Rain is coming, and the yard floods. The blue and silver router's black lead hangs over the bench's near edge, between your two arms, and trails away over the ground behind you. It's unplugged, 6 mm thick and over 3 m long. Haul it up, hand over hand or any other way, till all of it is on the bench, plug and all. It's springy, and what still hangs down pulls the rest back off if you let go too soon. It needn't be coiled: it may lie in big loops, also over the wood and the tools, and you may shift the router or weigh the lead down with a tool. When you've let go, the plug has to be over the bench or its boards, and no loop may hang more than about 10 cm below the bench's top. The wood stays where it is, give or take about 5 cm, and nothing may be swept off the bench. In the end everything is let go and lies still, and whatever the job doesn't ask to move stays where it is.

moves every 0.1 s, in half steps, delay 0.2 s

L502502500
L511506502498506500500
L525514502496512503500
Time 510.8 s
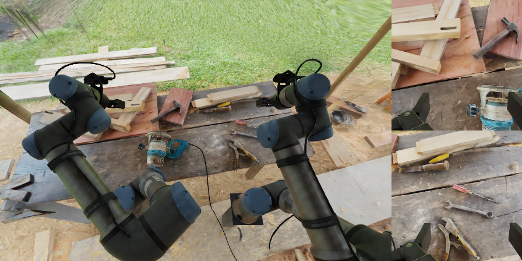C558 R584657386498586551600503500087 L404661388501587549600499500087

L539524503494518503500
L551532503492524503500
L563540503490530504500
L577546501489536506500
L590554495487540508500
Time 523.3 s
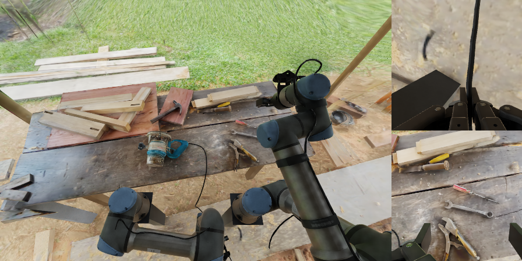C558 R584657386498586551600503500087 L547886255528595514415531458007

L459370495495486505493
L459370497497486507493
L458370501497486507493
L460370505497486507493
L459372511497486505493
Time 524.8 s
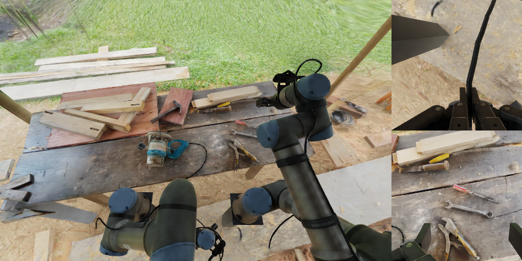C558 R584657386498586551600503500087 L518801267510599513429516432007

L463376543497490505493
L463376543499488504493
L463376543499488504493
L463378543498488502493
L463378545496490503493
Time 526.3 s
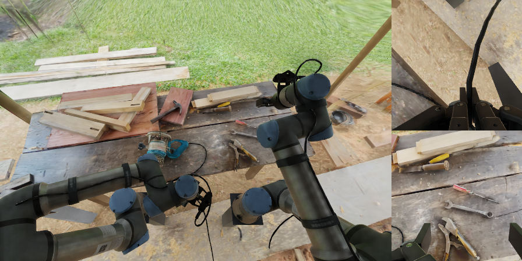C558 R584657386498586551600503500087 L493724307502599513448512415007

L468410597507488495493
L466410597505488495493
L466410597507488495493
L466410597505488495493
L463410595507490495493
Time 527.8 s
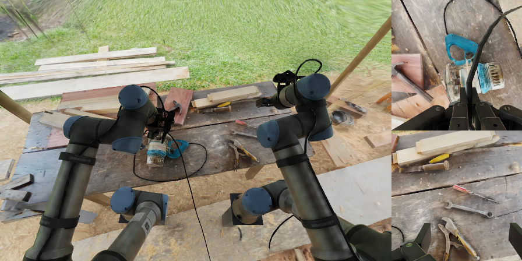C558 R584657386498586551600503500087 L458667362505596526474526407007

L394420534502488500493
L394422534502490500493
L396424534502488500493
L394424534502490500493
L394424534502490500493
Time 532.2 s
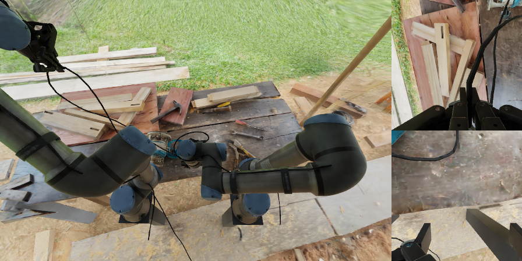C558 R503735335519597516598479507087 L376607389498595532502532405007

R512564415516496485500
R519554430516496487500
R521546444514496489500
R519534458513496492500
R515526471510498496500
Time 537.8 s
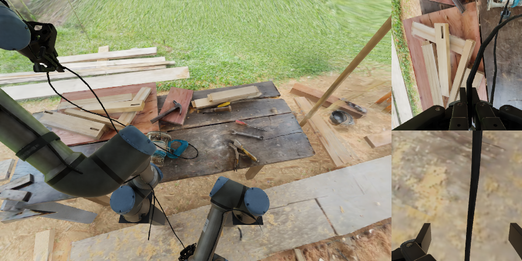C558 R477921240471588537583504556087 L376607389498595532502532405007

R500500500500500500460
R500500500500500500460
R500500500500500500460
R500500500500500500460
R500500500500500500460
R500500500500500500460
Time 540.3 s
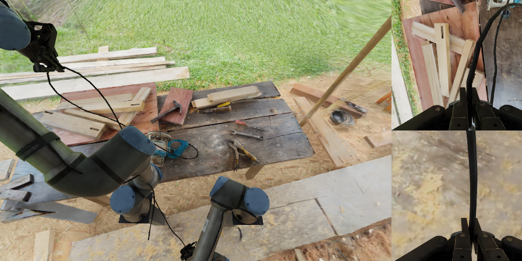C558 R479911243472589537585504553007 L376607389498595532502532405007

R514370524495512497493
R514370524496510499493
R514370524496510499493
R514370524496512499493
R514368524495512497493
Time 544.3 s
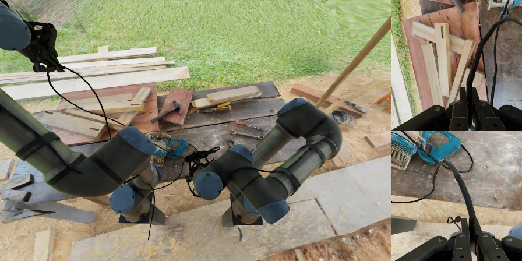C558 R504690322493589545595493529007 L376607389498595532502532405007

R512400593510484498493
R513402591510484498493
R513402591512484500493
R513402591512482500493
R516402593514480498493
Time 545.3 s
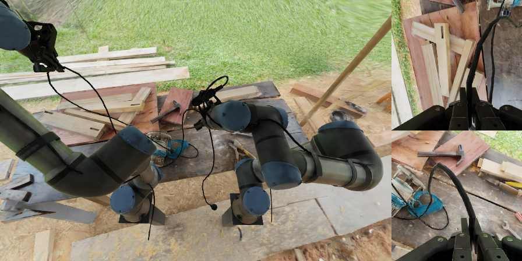C558 R510644366480579558582482554006 L376607389498595532502532405007

R518402592514476498493
R518404592516476497493
R518402592516476497493
R520404592516476497493
R518404592514476498493
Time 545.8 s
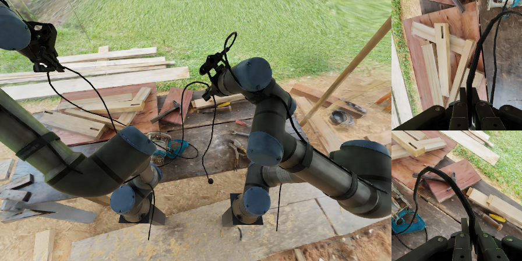C558 R514625385472574561572474564006 L376607389498595532502532405007

R520404592516476497493
R518404592516476497493
R519402590516476497493
R517404590514476500493
R517402590514476500493
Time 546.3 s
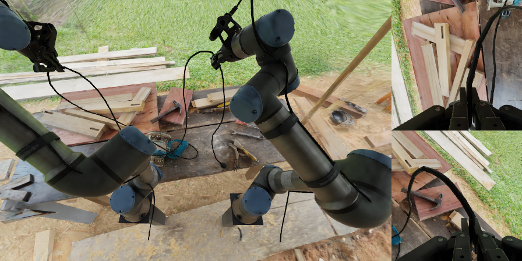C558 R518604406462567564558464573006 L376607389498595532502532405007

R515420575512480498493
R512436559510484498493
R507470527506492499493
R502486512
hold
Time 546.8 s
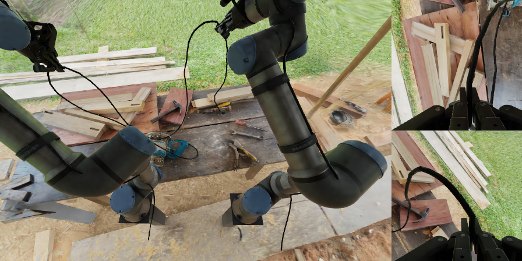C558 R521586423453562563546457577006 L376607389498595532502532405007

R500496498
R499496496
R499496496
R499496496
hold
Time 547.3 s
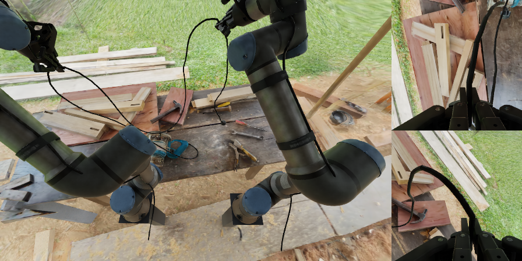C558 R521586423452561563546456577006 L376607389498595532502532405007

hold
hold
hold
hold
hold
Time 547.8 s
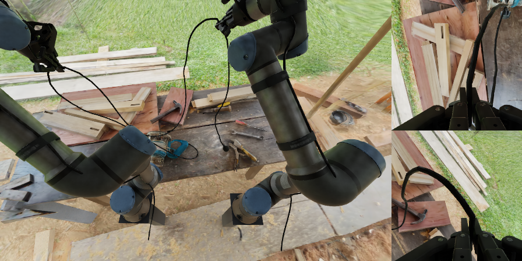C558 R521585423452561563546456577006 L376607389498595532502532405007

hold
hold
hold
hold
hold
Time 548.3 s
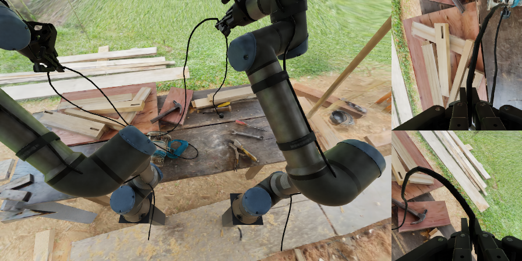C558 R521585423452561563546456577006 L376607389498595532502532405007

hold
hold
hold
hold
hold
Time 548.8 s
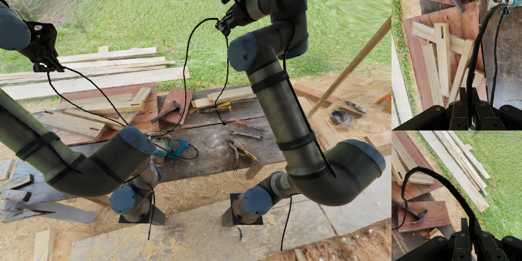C558 R521585423452561563546456577006 L376607389498595532502532405007

hold
hold
hold
hold
hold
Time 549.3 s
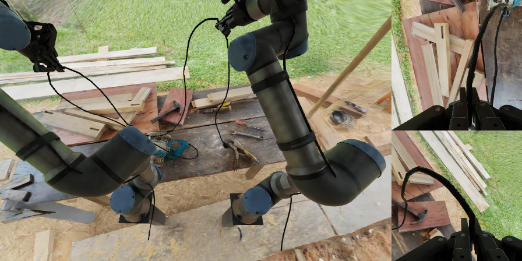C558 R521585423452561563546456577006 L376607389498595532502532405007

hold
hold
hold
hold
hold
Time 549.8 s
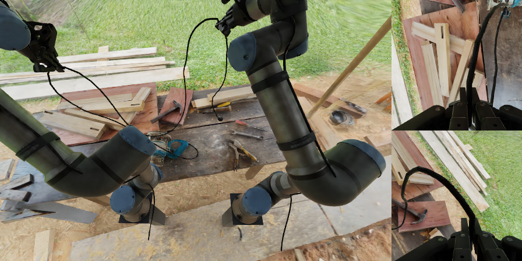C558 R521585423452561563546456577007 L376607389498595532502532405007

hold
hold
hold
hold
hold
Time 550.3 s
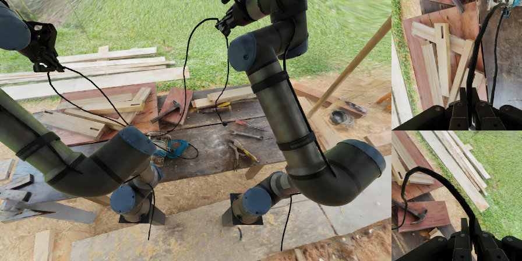C558 R521585423452561563546456577007 L376607389498595532502532405007

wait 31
R504518522498502498493
R517574576491510493493
R544658653481522485493
R587754714472532478493
R573690654479524483493
R614740659475528484493
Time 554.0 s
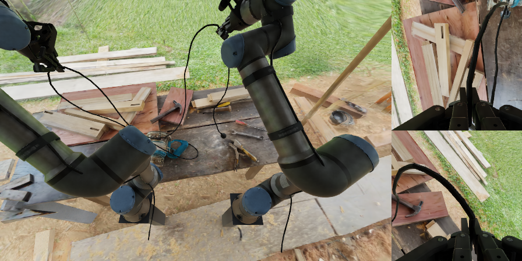C558 R526602440461568562550459576006 L376607389498595532502532405007

R667804660468534481493
R656780642471530483493
R688800602467530485493
R612672548483516493493
R707808550465530488493
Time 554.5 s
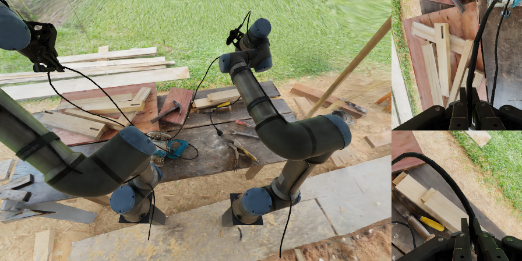C558 R557662475485584552562467571006 L376607389498595532502532405007

R614668517483516493493
R707794499466528490493
R706792461468528491493
R686764460468524493493
R648712438475520496493
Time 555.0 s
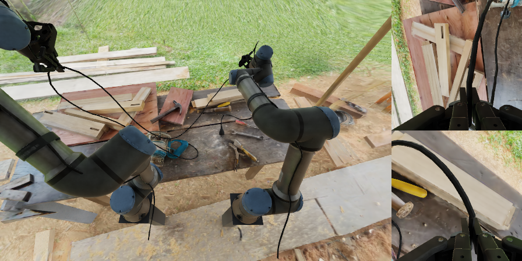C558 R592714481499594535572476565007 L376607389498595532502532405007

R618674433479516497493
R621678427479518497493
R553580465489508498493
R514522489
R501506496
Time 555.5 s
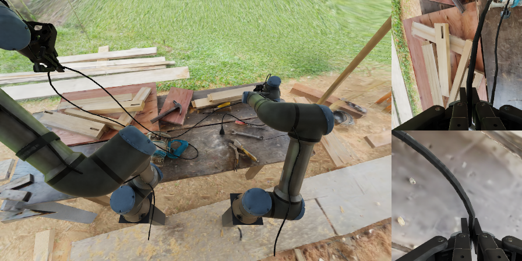C558 R625761467506598516581486557007 L376607389498595532502532405007

hold
hold
hold
hold
hold
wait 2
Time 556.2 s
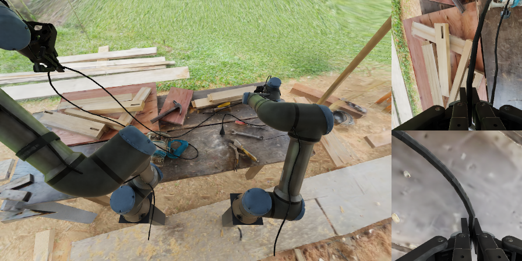C558 R625761467506599516581486557007 L376607389498595532502532405007

L494504503500498500493
L476516512498492498493
L449538525497482496493
L419560536497474494493
L396582544499464492493
L374604548498456490493
L360628550496448489493
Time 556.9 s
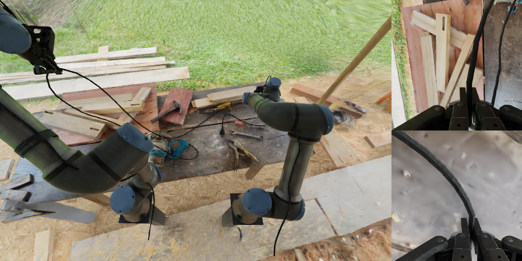C558 R625762467506599516581486557007 L366614393496595530514530406007

L352650545496444489493
L348672538496438489493
L350690525498434488493
L356706512498430486493
L368718498498428486493
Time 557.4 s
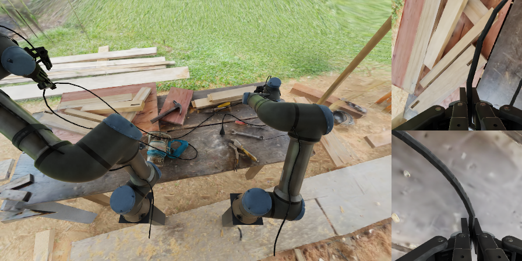C558 R625762467506599516581486557007 L331650404492596525558525423007

L384726485498428488493
L402730472498426490493
L420728459500428490493
L440720447500428490493
L461710438500430490493
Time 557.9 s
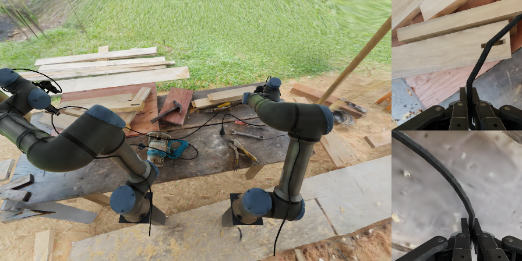C558 R625762467506599516581486557007 L307695402489597519590518462007

L481692434499434492493
L495676432499438494493
L505654434499444496493
L514632437501450496493
L519608444501458496493
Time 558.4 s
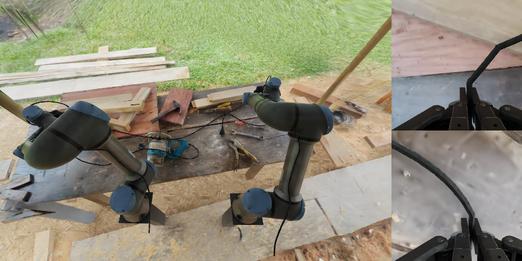C558 R625762467506599516581486557007 L300739388486598513598512512007

L521586454501464496493
L518562464500474498493
L512538478500484498493
L506518489500494500493
L502506498
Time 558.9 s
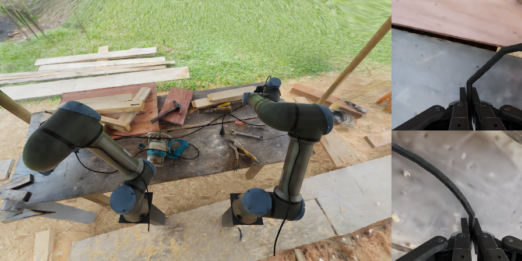C558 R625762467506599516581486557007 L304761377485598509591510541007

hold
hold
hold
R500498500500500500540 L500498500500500500540
R500496500500500500540 L500496500500500500540
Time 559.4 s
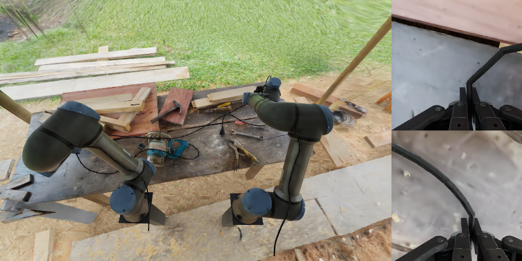C558 R625762467506599516581486557007 L304761376485598509590510542007

R500492500500500500540 L500494500500500500540
R500488502502500500540 L498490500500500500540
R500482502502500500540 L498484500500500500540
R501478504502500502540 L498480500500500500540
R500472502500500500527 L498472502500500502527
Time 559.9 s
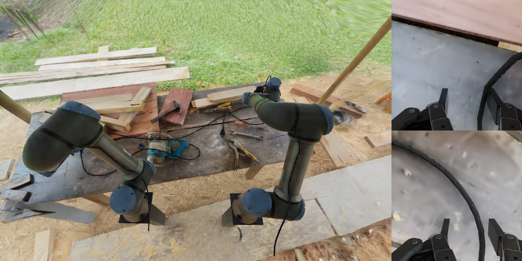C558 R625761466507599516581486557060 L305760376486599509590509542061

R501464504502500500514 L496468503500500502514
R502446502 L496450503
R500432502 L498438500
R500408502 L498410500
R500392502 L498396500
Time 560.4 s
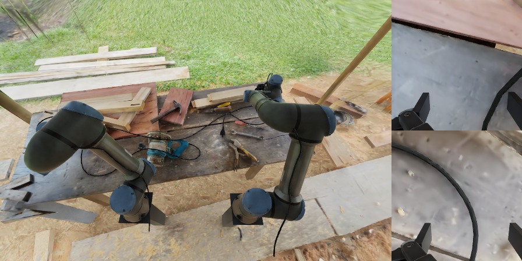C558 R625753466507599516581486557086 L305752376485599509590510542087

R500376502 L496378501
R500370502 L498376500
R500372502 L498376500
R500378502 L498382500
R500402502 L498404500
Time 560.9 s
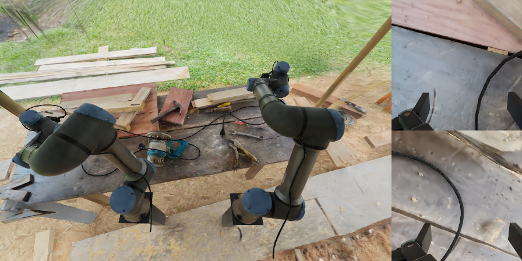C558 R625728466507599516581486557086 L305727376485599509590510542087

R500422502 L498426500
R500458500 L500462500
R500476500 L498480500
R500492500 L500496500
R500494500
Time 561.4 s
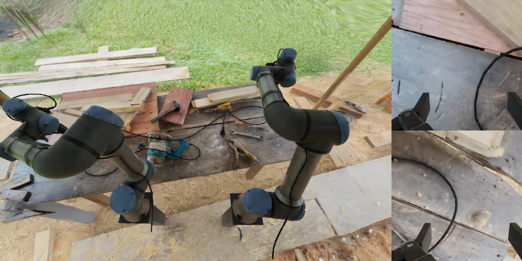C558 R625714466507599516581485557086 L304713376485599509590510542087

R500494500
R500494500
R500496500
hold
hold
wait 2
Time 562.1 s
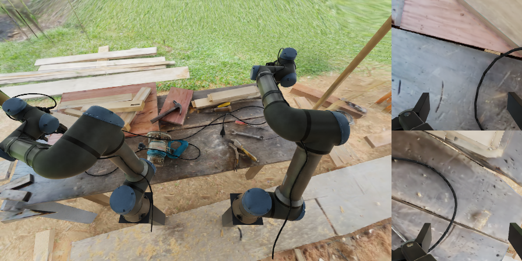C558 R625713466507598516581485556086 L304713376485598509590510542087

hold
hold
hold
hold
hold
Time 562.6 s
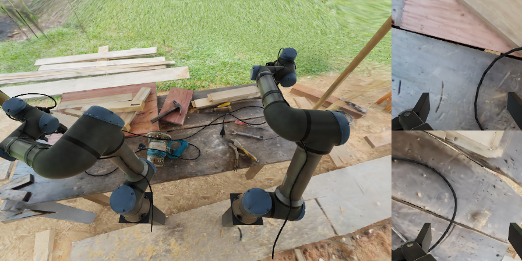C558 R625713466507598516581485556086 L304713376485598509590510542087

hold
hold
hold
hold
hold
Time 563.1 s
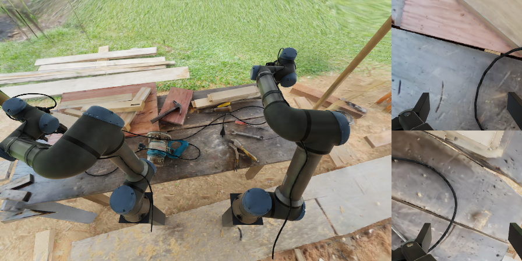C558 R625713466507598516581485556086 L304713376485598509590510542087

done
